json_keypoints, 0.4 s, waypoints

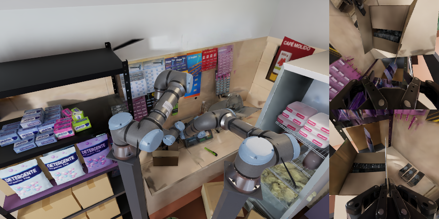R 611 162 -468, -22 65 -73, 96 29 -3, 4. L 391 245 -327, 10 56 -82, -86 -37 -35, 88. Camera -538 -82 748, 77 23 -60, 29 -96 0
{"right": {"points": [637.4, 84.4, -380.3, 599.6, 158.8, -467.4, 622.6, 165.7, -468.2]}, "left": {"points": [378.8, 177.9, -228.6, 344.3, 225.5, -346.2, 436.9, 264.8, -308.3]}}

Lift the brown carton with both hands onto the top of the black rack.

{"right": {"points": [635.9, 85.1, -379.5, 601.3, 159.7, -467.4, 620.6, 165.3, -467.9]}, "left": {"points": [321.9, 186.5, -265.7, 285.4, 236.5, -381.7, 379.7, 273.6, -345.5]}}
